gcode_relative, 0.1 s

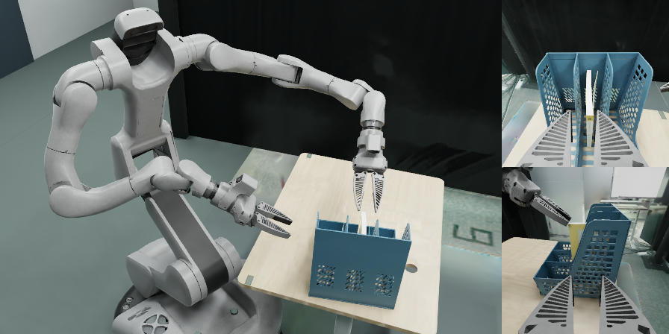R 338 143 191, 66 59 -47, 67 -74 0, 49. L 463 356 238, 51 -59 -62, -76 -65 -1, 41. Base. Camera 1086 -619 1136, -63 53 -56, 64 77 0

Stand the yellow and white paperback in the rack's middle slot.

T1 G91 G1 X0.0 Y0.0 Z0.0 A0.0 B0.0 C0.0 S50.1
T2 G91 G1 X-9.0 Y11.2 Z12.0 A0.0 B0.0 C0.0 S41.7
